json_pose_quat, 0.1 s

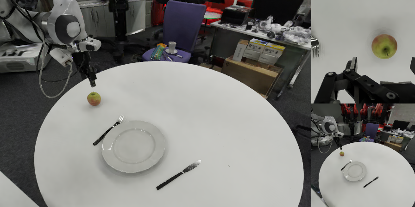R 592 157 150, 1 -1 -100, 26 96 -1, 88. Camera 164 -444 584, 68 37 -64, 50 -87 2
{"arm": {"position": [0.592, 0.157, 0.150], "rotation": [0.006, 0.133, 0.991, -0.006], "gripper": 0.088}}

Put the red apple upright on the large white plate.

{"arm": {"position": [0.623, 0.190, 0.109], "rotation": [0.002, 0.142, 0.990, 0.000]}}
